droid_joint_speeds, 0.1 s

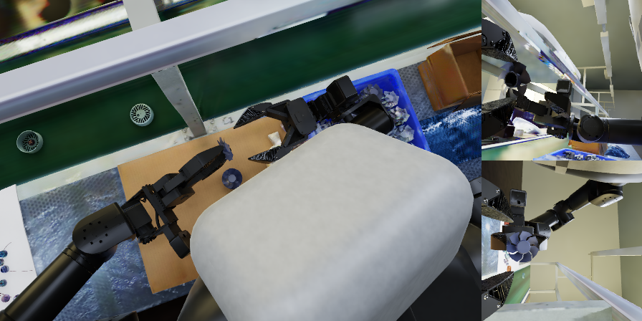R joints 10 -22 11 -107 -30 -7 82, 266 -10 246, -10 97 21, 100 9 3, 69. L joints -4 68 -51 -118 -57 -20 44, 262 34 255, 27 -92 27, 2 -28 -96, 49. Camera 144 38 847, 14 -5 -99, -34 -94 0

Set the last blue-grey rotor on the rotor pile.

[0.06, 0.08, 0.02, -0.03, 0.03, -0.05, -0.07, 0.25, -0.01, 0.00, 0.00, 0.00, 0.00, 0.00, 0.00, 0.51]
